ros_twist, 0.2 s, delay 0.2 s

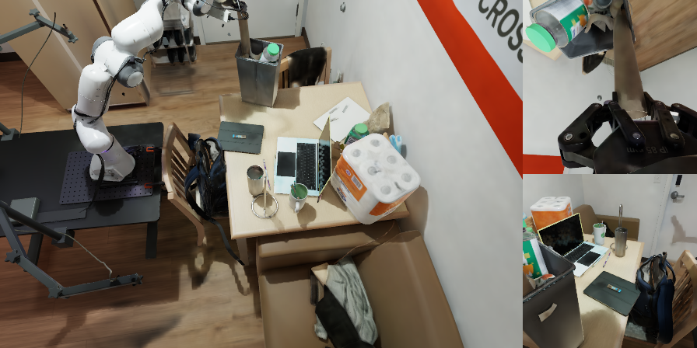R 693 484 542, 47 42 -78, -73 68 -7, 43. Camera 608 -884 1504, 6 46 -89, 99 -13 1

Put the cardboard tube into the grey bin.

twist: {linear: {x: -0.011, y: 0.017, z: -0.015}, angular: {x: -0.06, y: -0.05, z: -0.03}}
gripper: {position: 0.002}
